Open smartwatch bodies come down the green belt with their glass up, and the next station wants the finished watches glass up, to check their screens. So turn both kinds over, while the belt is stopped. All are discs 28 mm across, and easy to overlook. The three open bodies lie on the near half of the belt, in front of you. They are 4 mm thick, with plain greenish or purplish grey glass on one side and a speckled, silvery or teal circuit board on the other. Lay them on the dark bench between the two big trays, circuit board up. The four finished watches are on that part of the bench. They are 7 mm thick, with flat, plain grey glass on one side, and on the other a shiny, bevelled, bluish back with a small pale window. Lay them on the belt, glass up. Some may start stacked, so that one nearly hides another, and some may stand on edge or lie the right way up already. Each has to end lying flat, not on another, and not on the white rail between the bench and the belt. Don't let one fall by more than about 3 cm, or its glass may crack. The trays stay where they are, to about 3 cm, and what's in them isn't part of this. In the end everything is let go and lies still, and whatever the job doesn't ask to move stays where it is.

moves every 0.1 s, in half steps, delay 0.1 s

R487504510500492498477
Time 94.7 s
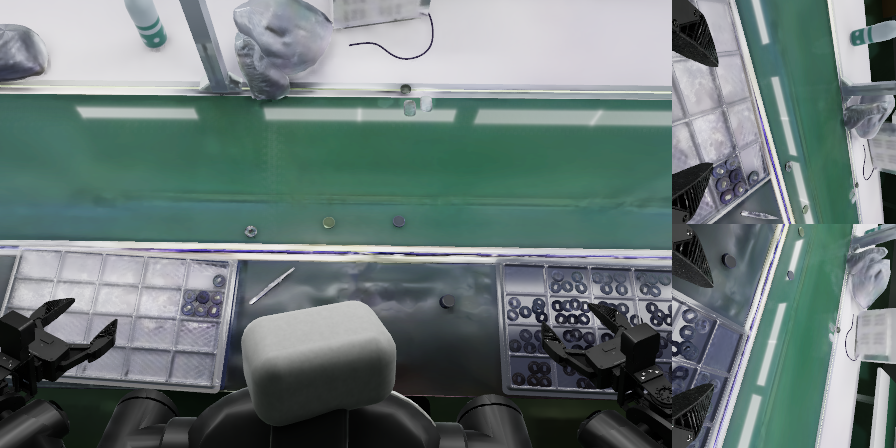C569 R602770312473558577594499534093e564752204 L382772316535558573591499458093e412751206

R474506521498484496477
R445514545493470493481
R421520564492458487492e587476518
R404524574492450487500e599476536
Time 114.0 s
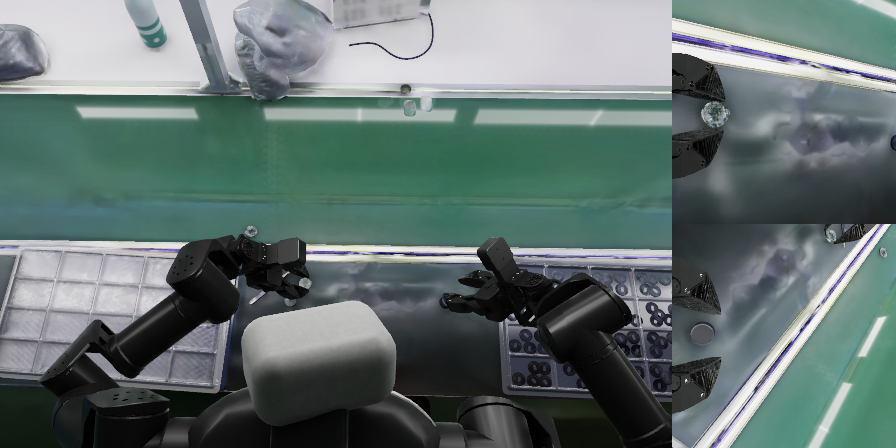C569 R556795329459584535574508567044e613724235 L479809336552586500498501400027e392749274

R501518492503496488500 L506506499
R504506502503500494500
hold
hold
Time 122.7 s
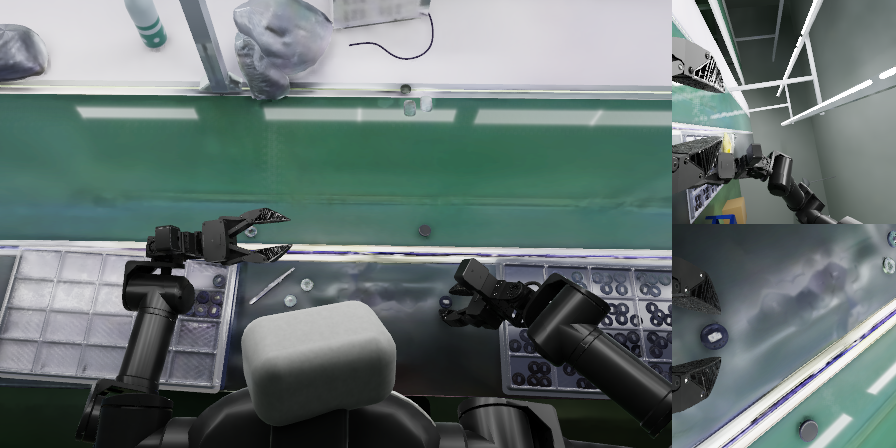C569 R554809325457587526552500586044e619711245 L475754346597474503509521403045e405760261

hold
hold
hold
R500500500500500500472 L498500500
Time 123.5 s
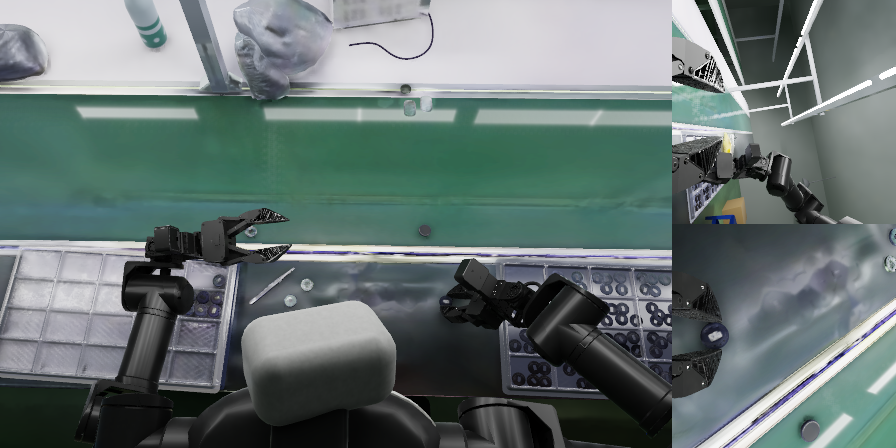C569 R555810325457587526552500585027e619711245 L474754346597474503509521403045e405760260

R492474501490504517490 L516504500
R476450517484510534490 L520504500
R456432523477514547490 L520504502
R442422541476518551490 L521504504
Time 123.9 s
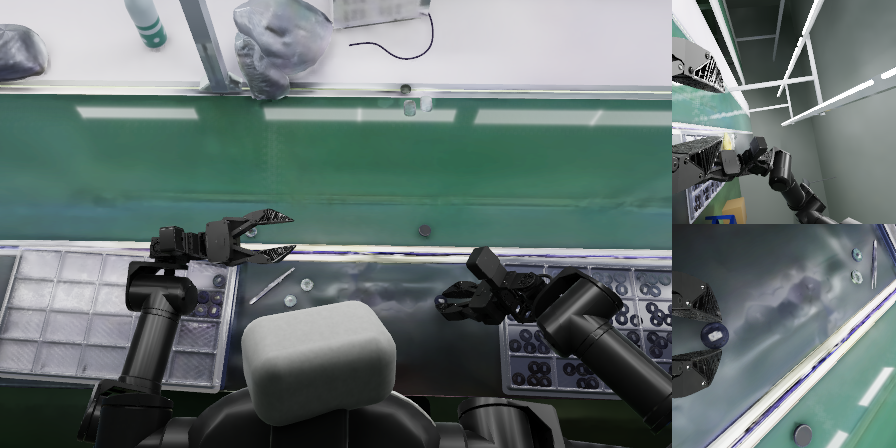C569 R549803325442579519554520582027e618712245 L477754346597474503509521403045e406761260

R435424546476518553490 L521504504
R425428545476516555490 L520504502
R425434543474516553490 L520504502
R421434544474518553490e449582530 L521504504
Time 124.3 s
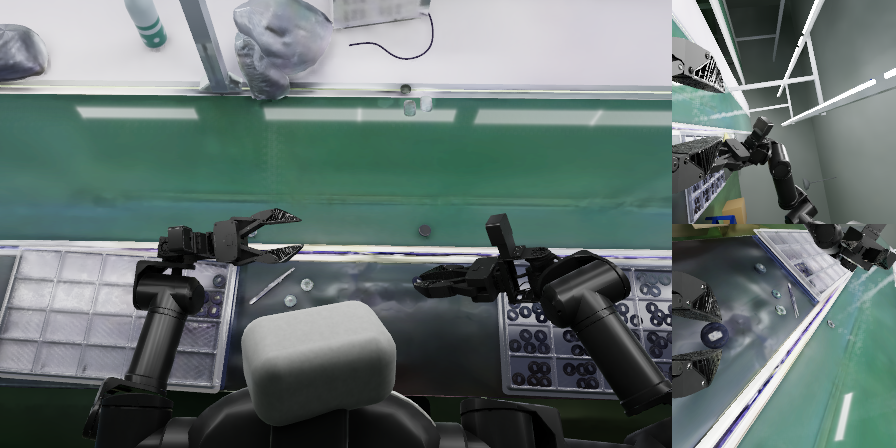C569 R535788332417555513548555568027e613725249 L481755346597474503509521403045e408761261

R419436544474518555490e443580527 L521504504
R418436542474516555490 L519504504
R420440540474516553490 L519504504
R418442538472516556490 L521502504
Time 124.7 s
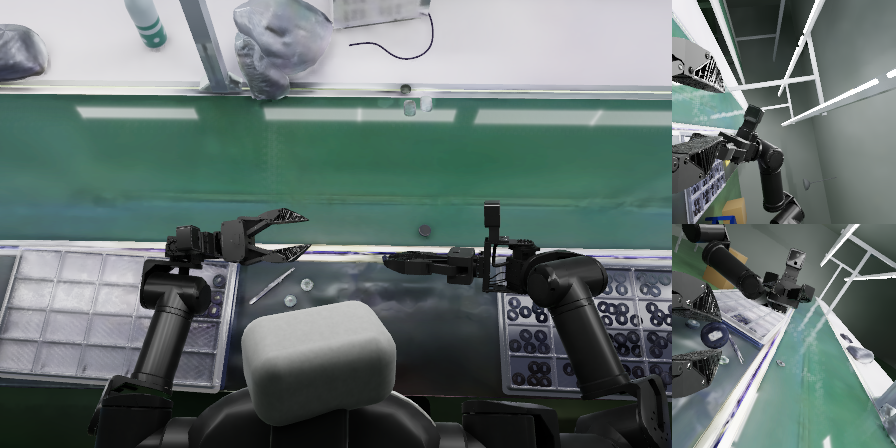C569 R518775340404522516527583549027e601740255 L484756347597474503509521403045e410762262

R418446536472516556490 L520502502
R417450534472516554490 L520504502e499498510
R419452528472516554490e400566492 L521504504e497496510
R434466518475514547490e407554483 L520506502
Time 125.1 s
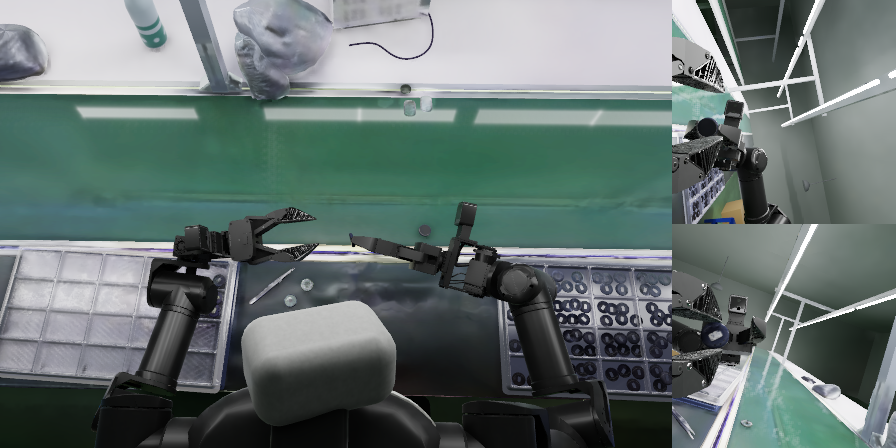C569 R501763347404487527495595530027e586753256 L488757348596474503509521403045e411762263

R449476510478512539490 L518504502
R471488508487508524490 L518504502
R484496500493504513490 L516504502
R496500500497502504490 L514502502
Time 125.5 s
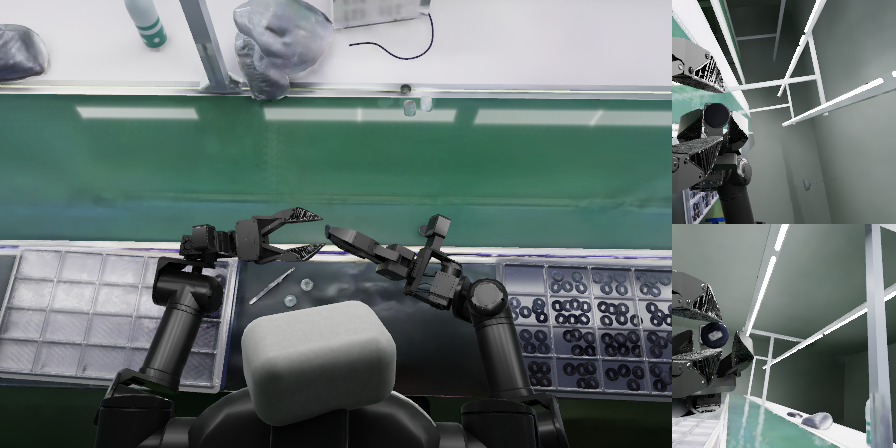C569 R491759349412469535475595520027e573760253 L491758348597474503509521403045e411762264

L512502503
L508502501e489494509
L506502501e487494510
L502504498
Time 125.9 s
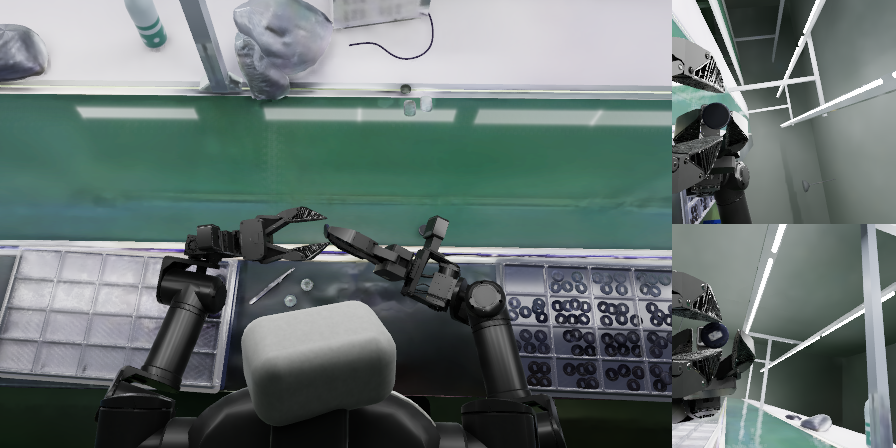C569 R491758349412468536474595519027e572761253 L492758348596474503509521403045e412761265

hold
hold
hold
hold
L502498502502500500473
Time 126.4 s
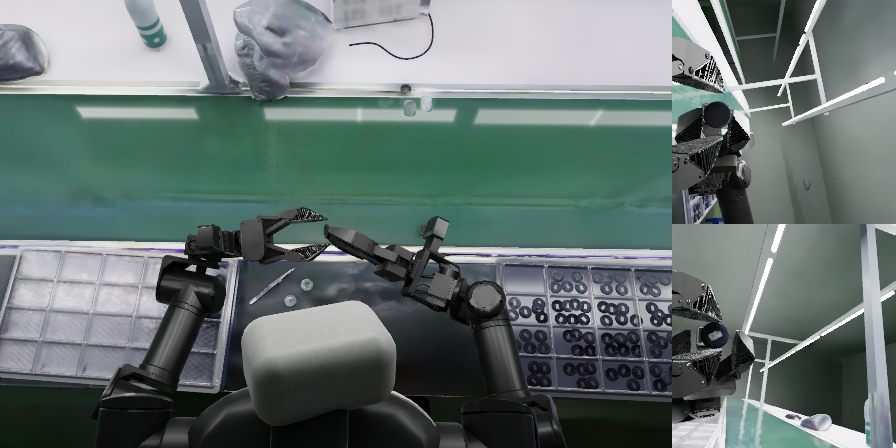C569 R491759349412468536474595519027e572761253 L492758348597474503509521403045e411761266

L504496502502500500473
L504498500500500500478
L502500500500500500491
L502500500500500500491
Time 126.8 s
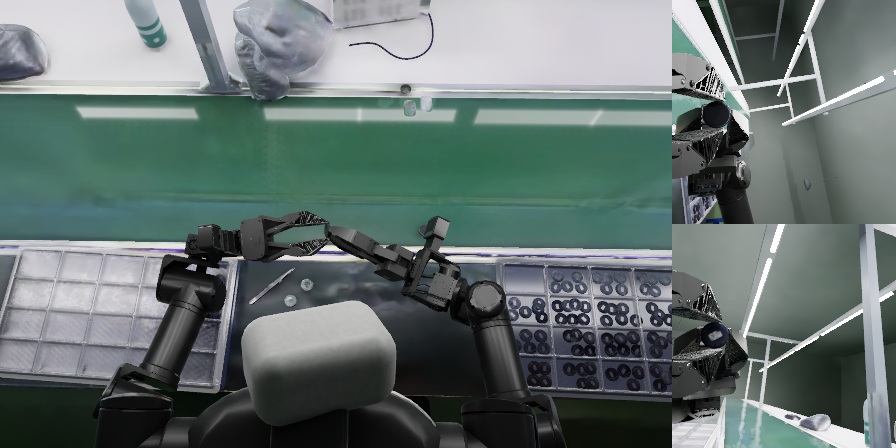C569 R491758349412468536474595519027e572761253 L493758348597474503509522403027e411761266

L502500500500500500491
R498500498500498500518 L500500500
R498500498500500500518
R502502502500500500515 L488500499
R511500505500500500506 L474500499
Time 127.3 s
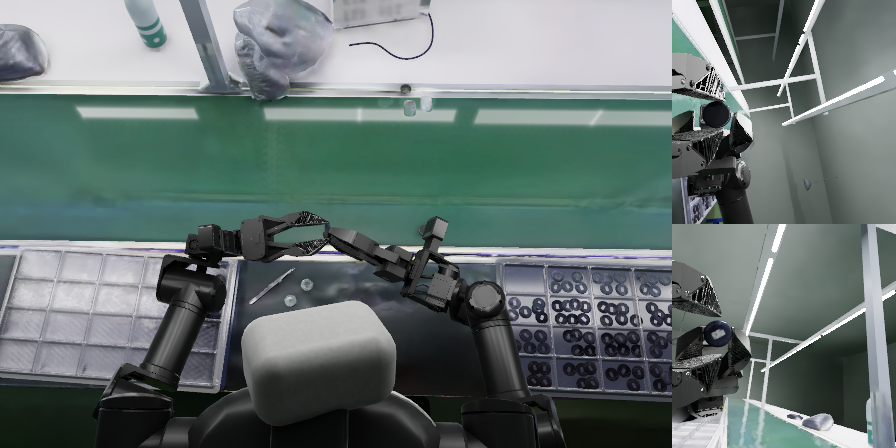C569 R491759348412468536473595518041e572761253 L493758348597474503509522403027e410761266

R519502506 L449520512497498510490
R525502507 L433540526496498521490
R529504509 L430560539493498541490
R531504508 L437570544491498558490
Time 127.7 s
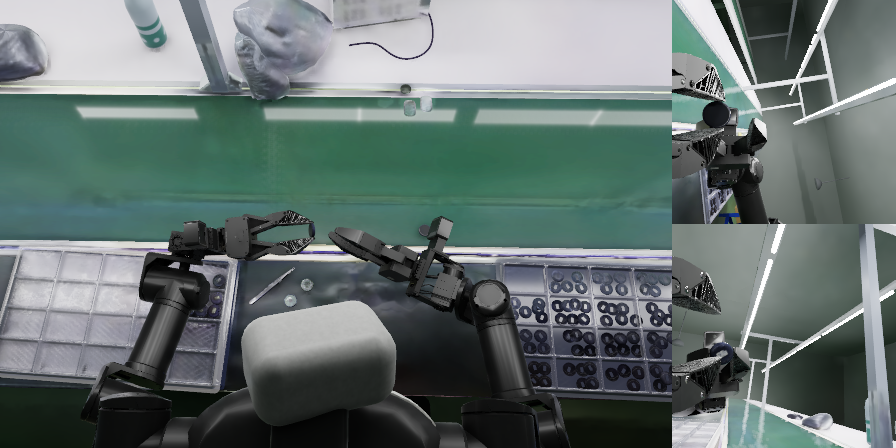C569 R494760349412468535473595518044e574760254 L483764351599485504507520402027e405758267

R531502508 L443570543491498563490
R531502508 L453572542491498563490
R531502508 L458576539491500563490
R533502508 L462576539491500563490
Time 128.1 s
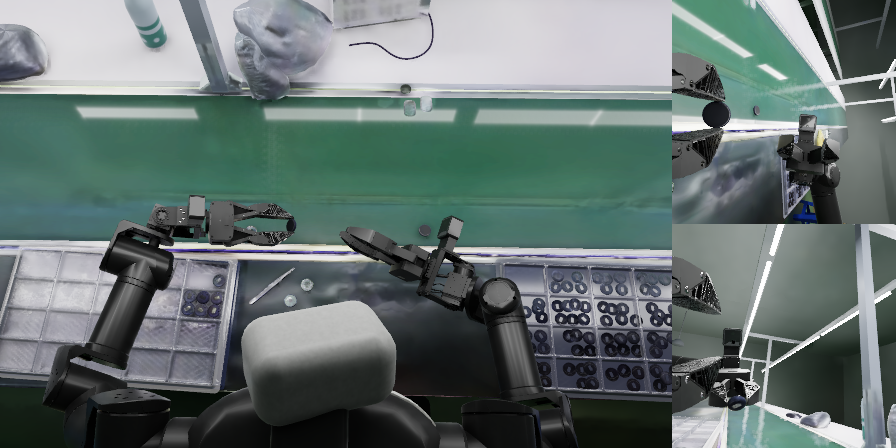C569 R500761349412468535473595518044e577758255 L472781360595530505501514401027e393750273

R533502508 L466578536489500564490
R531502508 L472578534489500562490e517478554
R529500507 L481574524491500559490e531486555
R531498506 L492568517491500556490
